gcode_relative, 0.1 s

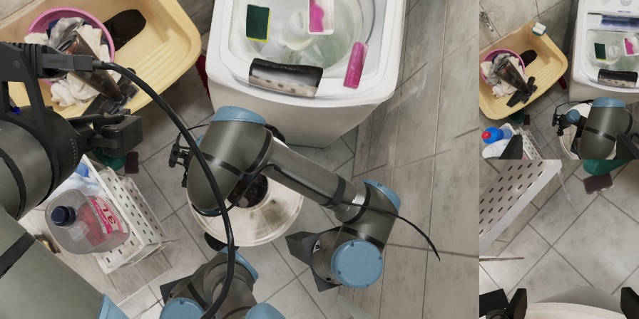R 430 158 490, -3 37 -93, 87 -45 -21, 88. L 358 151 1530, 46 -16 -87, -34 -94 0, 87. Camera 184 20 1970, 15 -5 -99, -31 -95 0

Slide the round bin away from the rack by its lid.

T1 G91 G1 X-1.0 Y-2.0 Z0.3
